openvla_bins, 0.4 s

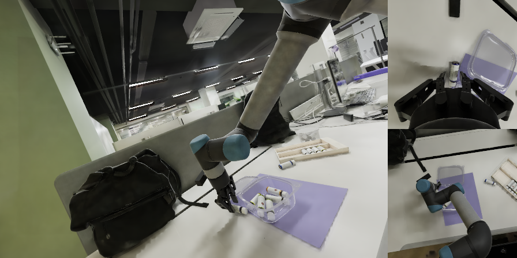R 154 296 537, 47 86 18, 51 -43 74, 38. Camera 404, -37 -93 -6

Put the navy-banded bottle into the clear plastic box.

129 131 128 128 128 128 115
